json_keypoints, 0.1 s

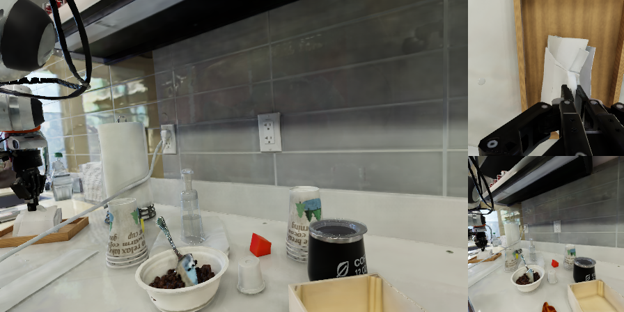R 674 -265 95, -1 -2 -100, 78 -62 0, 9. Camera -322 -135 276, 71 -70 -9, -70 -71 -7
{"arm": {"points": [675.4, -262.6, 215.0, 663.1, -255.6, 94.9, 685.7, -273.5, 95.0]}}

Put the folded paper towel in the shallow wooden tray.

{"arm": {"points": [702.0, -279.9, 188.9, 693.7, -274.2, 68.9, 709.5, -286.4, 68.9]}}
